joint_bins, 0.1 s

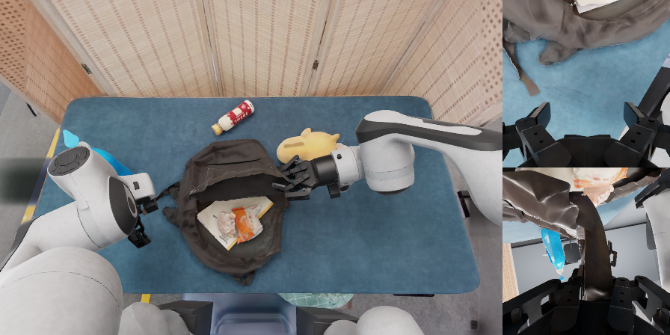R joints 109 -34 -110 -141 49 119 7, 399 -42 201, -21 95 -25, -97 -16 20, 9. L joints 48 -30 -41 -167 -26 132 48, 279 313 143, -15 -4 -99, -86 -48 15, 85. Camera 150 6 878, 40 3 -92, 5 -100 -1

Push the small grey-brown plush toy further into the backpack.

121 128 133 121 129 133 111 0 133 130 131 129 133 128 133 254
